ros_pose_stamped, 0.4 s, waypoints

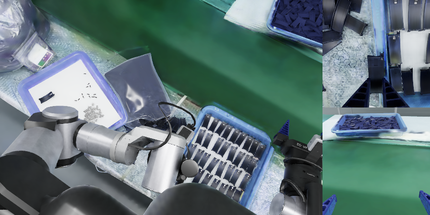R 538 -213 113, 95 16 -27, 17 -99 1, 103. L 232 81 66, 18 -1 -98, -2 -100 0, 17. Camera 122 44 898, 29 18 -94, 53 -85 0
right_pose: {position: {x: 0.5379, y: -0.2133, z: 0.1131}, orientation: {x: -0.795, y: -0.071, z: -0.601, w: 0.048}}
right_gripper: {position: 0.1034}
left_pose: {position: {x: 0.2319, y: 0.0808, z: 0.0661}, orientation: {x: 0.996, y: -0.012, z: 0.089, w: 0.003}}
left_gripper: {position: 0.0173}

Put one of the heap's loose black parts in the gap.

left_pose: {position: {x: 0.2453, y: 0.0202, z: 0.0331}, orientation: {x: 0.996, y: 0.002, z: 0.088, w: -0.003}}
left_gripper: {position: 0.0112}
